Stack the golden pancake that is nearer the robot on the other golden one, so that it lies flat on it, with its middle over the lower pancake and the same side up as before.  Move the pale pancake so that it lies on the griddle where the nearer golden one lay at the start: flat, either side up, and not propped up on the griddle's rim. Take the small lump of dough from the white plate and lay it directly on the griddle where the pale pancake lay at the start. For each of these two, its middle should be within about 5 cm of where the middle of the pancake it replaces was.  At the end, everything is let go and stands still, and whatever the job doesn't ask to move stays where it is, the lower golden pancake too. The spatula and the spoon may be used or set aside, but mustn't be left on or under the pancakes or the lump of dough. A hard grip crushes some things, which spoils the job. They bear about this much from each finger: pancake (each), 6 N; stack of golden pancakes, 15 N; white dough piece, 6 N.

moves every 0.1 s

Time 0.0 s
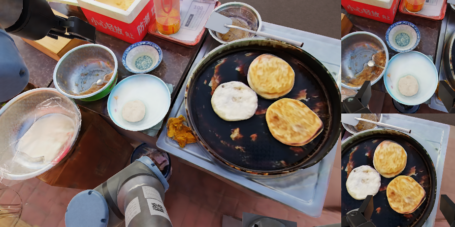C566 R589585314508587548598500483087 L439584337508588548598503479087

R497510515500495500460
R494521530500490499460
R490535550500484498460
R489541559500481498461
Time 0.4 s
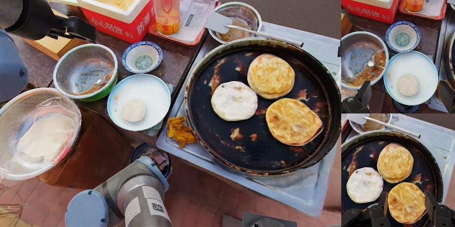C566 R587593326503587549600499496048 L439584337508588548598503479087

R488546565500479498477
R488546565500478498486
R487546565500478498500
R487545565500478499500
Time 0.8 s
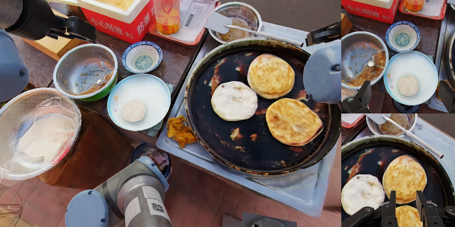C566 R583608346493587548598496521029 L439584337508588548598503479087

R487544566501479499500
R488544566501479499500
R488545566502479498500
R488545565501479498500
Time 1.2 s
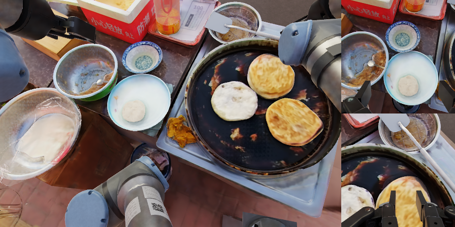C566 R577627373480587545587494549029 L439584337508588548598503479087

R487545565502479498500
R488544565501478499500
R488545565502478499500
R488545565501478499500
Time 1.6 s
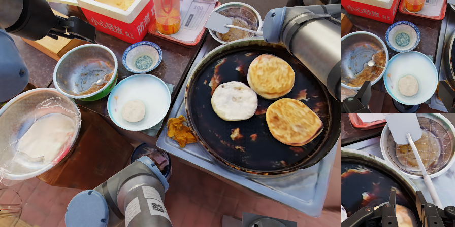C566 R573643397470586540570492571029 L439584337508588548598503479087

R488546565501479499500
R488545565501479499500
R490538554502483500500
R492531543502486500500
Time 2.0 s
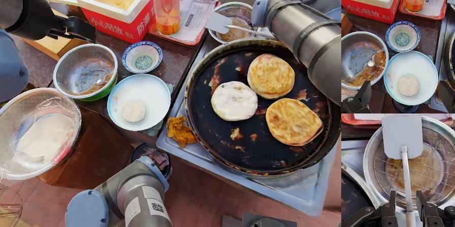C566 R569657417462586534552490585029 L439584337508588548598503479087

R496516522501492500500
R498507510500497500500
hold
hold
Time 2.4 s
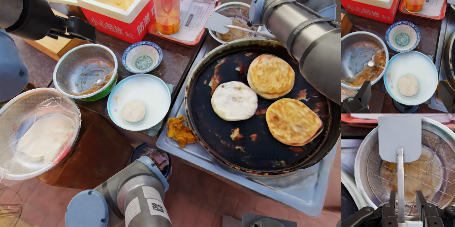C566 R568661422460586532547490588029 L439584337508588548598503479087

hold
hold
R498512501
R497525502
R495532502500500499500
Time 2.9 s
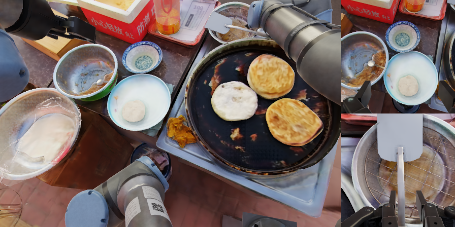C566 R567664423460586532547489588029 L439584337508588548598503479087

R495528502
R495523501
R496522501
R497514500
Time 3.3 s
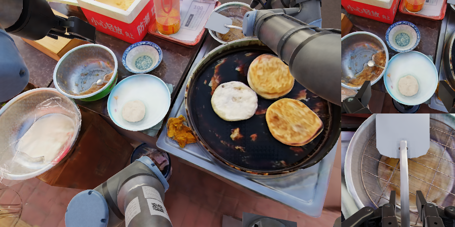C566 R566674424461586532547489588029 L439584337508588548598503479087

R499507500
R500501499500500500470
R500501499500500500470
R500500499500500500473
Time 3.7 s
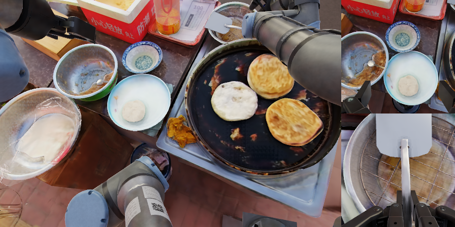C566 R565675424461586532547489588012 L439584337508588548598503479087

R500499500500500500487
R500499500500500500487
R500499500500500500487
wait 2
R504482501499498499490 L490507501498508500464
R508465502499496498490 L479513502497516501464
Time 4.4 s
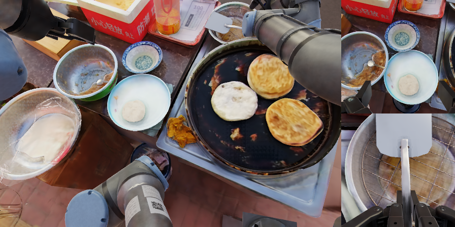C566 R566672424461587531546489588012 L437586337510588546597503474079

R512454495498487496490 L470518504496522501465
R512459487497480496490 L470518504496522501481
R506470476496470495490 L470519504495522501500
R501480470496466495490 L470518503495522502500
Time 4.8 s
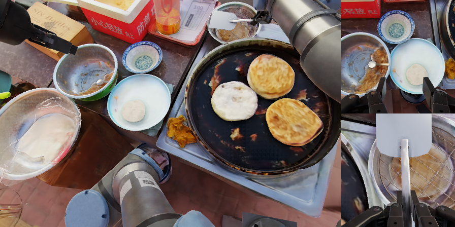C566 R569659418459590516519492598012 L426593339520591537585502448051

R492487466496462494490 L470518503496522503500
R487487467496462494490 L469518503496522503500
R481487468498461493490 L469519503496522503500
R481488469499460493490 L469519503496522503500
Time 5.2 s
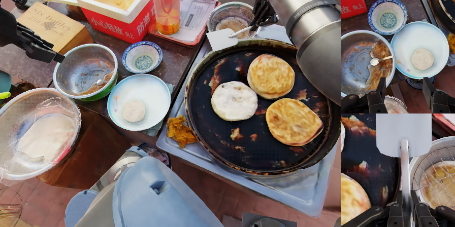C566 R565655405465593492470497595012 L415599340526593525567501426051

R479490469500457493490 L469519503497522503500
R479491470501456494490 L469519503497522503500
R479493468502455496490 L469519503497523504500
R481494467503455497490 L469519503497523504500
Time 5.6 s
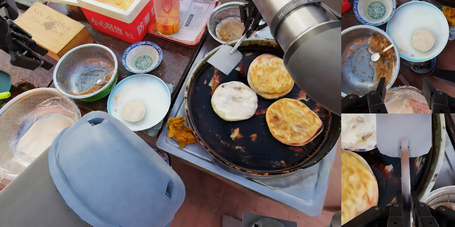C566 R557652394480595478424500565012 L404606341527595514544501410051

R482497462503454498490 L470518503497522504500
R481497460503454498490 L471517503498520504500
R478497459505455498490 L482510502499512503500
R475496461508455498490 L492504501500505501500
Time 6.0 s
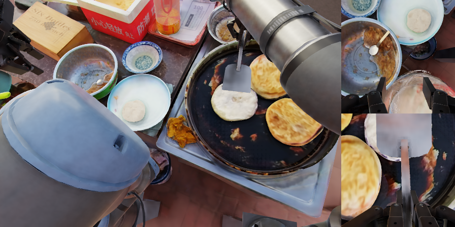C566 R550651379497597476401500512012 L396612342525597506524500403051

R473495462511456499490
R472493463513456500490
R473492463515457503490
R476492463516457505490
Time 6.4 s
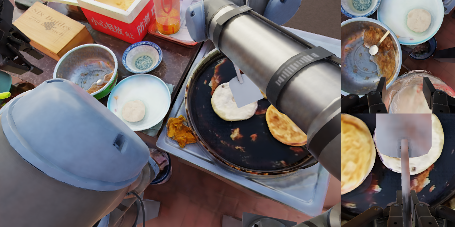C566 R540649365505600494409501458012 L396612342525597506524500403051

R483492461516458508490
R489492459515458509490
R498497458513461511490
R503502459511463511490
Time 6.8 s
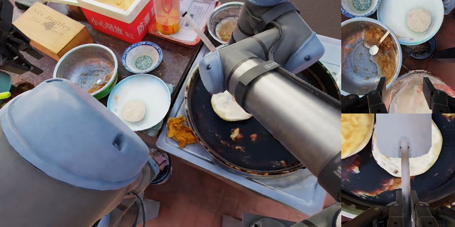C566 R537647350491599511442504419012 L396612342526596506524500403051

R504518474505477505490
R501529488501489499490
R499524500498499497490
R500511500
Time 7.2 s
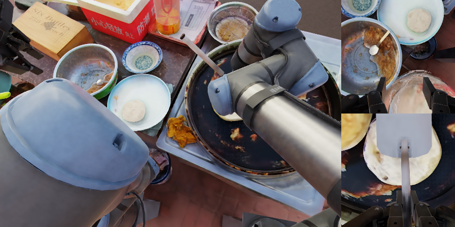C566 R538654345488599511455505411012 L396612342526596506524500403051

hold
hold
hold
R499514499498500496490
R498526498495499492490
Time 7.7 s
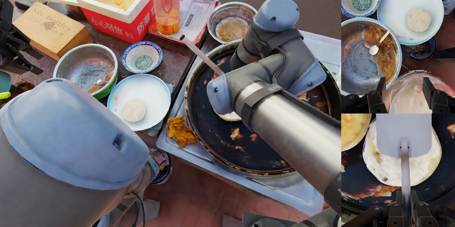C566 R537655345489599511455505411012 L396612342526596506524500403051

R500530497495499491490
R504524497496499494490
R508518496497500493490
R510518495495500491490
